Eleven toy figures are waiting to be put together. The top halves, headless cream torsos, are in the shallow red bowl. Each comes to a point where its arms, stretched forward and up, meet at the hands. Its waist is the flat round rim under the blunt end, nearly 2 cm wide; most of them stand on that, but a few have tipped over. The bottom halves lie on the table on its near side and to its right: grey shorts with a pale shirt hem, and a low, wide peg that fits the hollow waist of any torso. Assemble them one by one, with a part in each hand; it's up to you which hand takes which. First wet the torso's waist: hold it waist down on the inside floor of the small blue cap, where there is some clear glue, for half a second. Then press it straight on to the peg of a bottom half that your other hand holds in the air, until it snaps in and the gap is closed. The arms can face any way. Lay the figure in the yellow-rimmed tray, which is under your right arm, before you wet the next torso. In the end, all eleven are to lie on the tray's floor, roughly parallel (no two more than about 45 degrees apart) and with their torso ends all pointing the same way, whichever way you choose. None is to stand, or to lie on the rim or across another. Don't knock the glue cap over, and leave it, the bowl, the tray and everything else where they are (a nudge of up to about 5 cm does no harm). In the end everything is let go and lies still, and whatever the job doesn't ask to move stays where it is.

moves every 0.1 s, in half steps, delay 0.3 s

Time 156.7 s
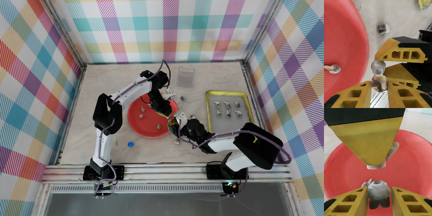C559 R506708359432538563570508571023 L504699360542582462563443448017

R496492502 L497502499
R492486506503500503490 L497502499
R489478509504500505490 L497502499
R484468514506500508490 L497502497
R480462515509500509490 L497502497
R476452519509500511490 L497502497
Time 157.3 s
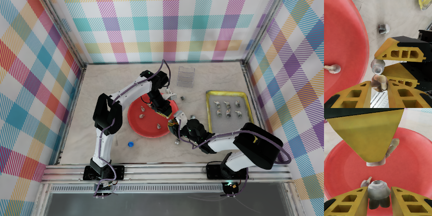C559 R506709358432539562570508571023 L504699360542582462563443448017

R471444524510500513490 L499502498
R465416529519500522490 L500506496501502502490
R462396532524500529490 L502508495499502503490
R465396529525500531490 L501510493
R466388528528500534490 L501512493
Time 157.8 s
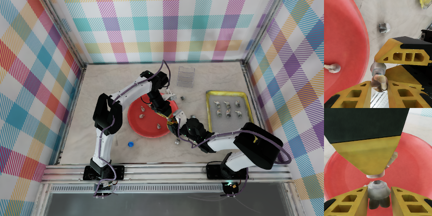C559 R505706360432537563570508571023 L504700359542582461564443448017

R470394526527500532490 L503512492
R470392526527500532490 L503510492
R485440515514502518490 L501502497
R497488503503500503490 L500494504502500499490
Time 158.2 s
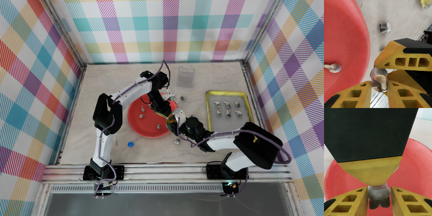C559 R504705360431535563569508572023 L503700359541582461564443448017

R499490503 L502494504
R501490502503502503490 L501494502
R499490503 L501494502
R499490503 L501494502
R501490502 L501494502
R501490502 L501494502
R499490503 L501494502
R501490502 L501494502
R501490502 L501494502
R499490503 L501496502
R499490503 L501496502
R499490503 L501496502
R499492503 L501496502
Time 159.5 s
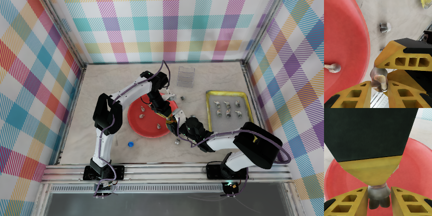C559 R504705360431535563569508572023 L503700359542582461564443448017

R499492503 L501496502
R499492503 L499496503
R499492503
R498494501
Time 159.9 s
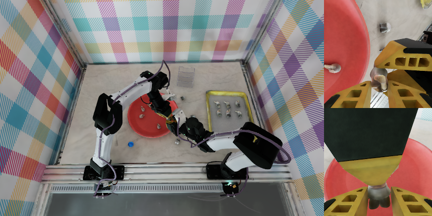C559 R504705360431535564570508571023 L503700359542582461564443448017

R498494501
R498494501
R498496501
R498496501
R498496501
R498496501
R498496501
R497496499
R497496499
R497496499
R498496501 L500500500502500499528
R498496501 L500500500502500499528
L500500500500500500522
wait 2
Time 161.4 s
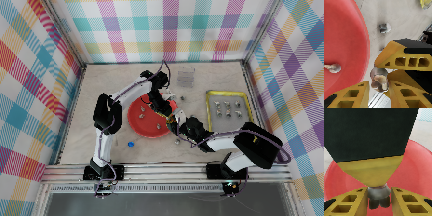C559 R504704360431534564570508571023 L503700360542582461564443448032

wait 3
R512518493497500499490 L489482509498498501500
R526536484 L477464517497496503500
R569546483486502493490 L467490515487478521500
R612556486475504487490 L454532509473458538500
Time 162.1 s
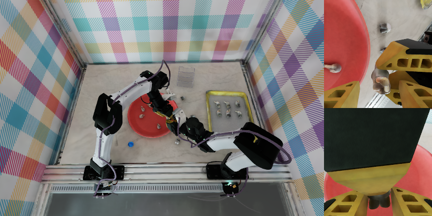C559 R504703360431534564570508571023 L503700360542582461564443448043

R654580462443506475490 L449574499458428562500
R674618423413500462490 L451596493447404578500
R678628419410500455490 L458608490448402580489
R677626426412502449490 L464614488452408578489
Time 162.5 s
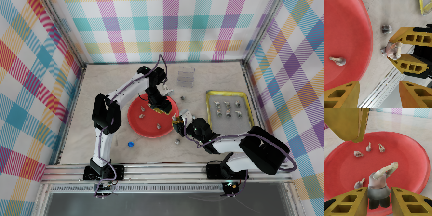C559 R515705361434535566573511568023 L500696363540584464572446456043

R672588444422510458490 L471612489461426565494
R657544459435512467490 L479604492469440553500
R643536463439514475490 L483594492478460538500
R640546464437516477490 L490586491484474529500
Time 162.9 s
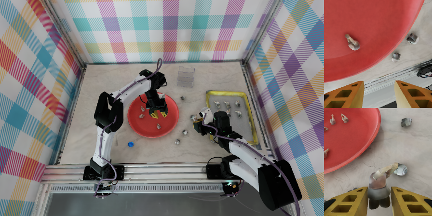C559 R545714361451562561584516552023 L495706362529588461595469501033

R648552465439522475490 L492570492487484521500
R660552466442526469490 L495558493489490516500
R659544469452526471490 L495548493492494512500
R650544469456524476490 L495546493492496512500
